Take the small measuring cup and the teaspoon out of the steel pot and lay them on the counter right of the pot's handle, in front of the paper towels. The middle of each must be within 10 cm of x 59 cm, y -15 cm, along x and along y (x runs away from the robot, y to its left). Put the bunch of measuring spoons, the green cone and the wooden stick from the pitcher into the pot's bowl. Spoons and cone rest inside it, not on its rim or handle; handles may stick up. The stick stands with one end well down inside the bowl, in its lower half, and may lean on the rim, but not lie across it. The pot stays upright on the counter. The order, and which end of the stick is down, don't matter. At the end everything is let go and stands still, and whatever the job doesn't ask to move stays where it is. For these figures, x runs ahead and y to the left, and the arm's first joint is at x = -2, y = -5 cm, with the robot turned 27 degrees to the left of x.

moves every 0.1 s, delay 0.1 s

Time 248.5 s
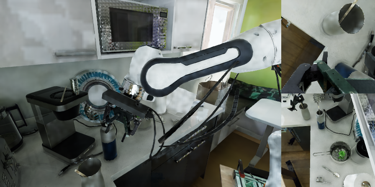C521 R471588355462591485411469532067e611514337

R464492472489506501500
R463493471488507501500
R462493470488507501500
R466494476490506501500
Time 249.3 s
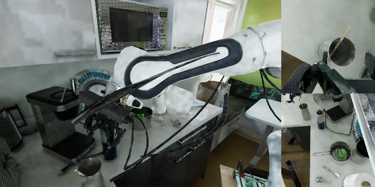C521 R459586339461589475413473541067e602516338

R478499490492505498500
R481500493493505496500
R483502494494505494500
R483503494494505492500
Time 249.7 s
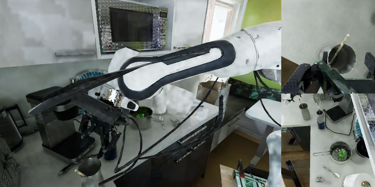C521 R456587336463589472413478543067e598518338

R483504495494505491500
R482505497495505491500
R483504500497505494500
R484502502498504496500
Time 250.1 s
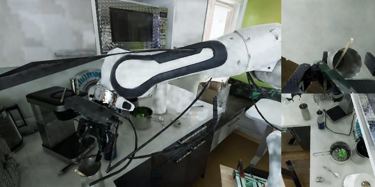C521 R455589334470590469412486545067e594520339

R486500502498504498500
R487499503498504499500
R488498503499504499500
R489498503499504499500
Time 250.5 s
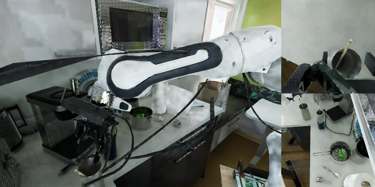C521 R454589334471590468412488546067e591521340

R491499503499503499500
R493500502
R496501501
R498500501
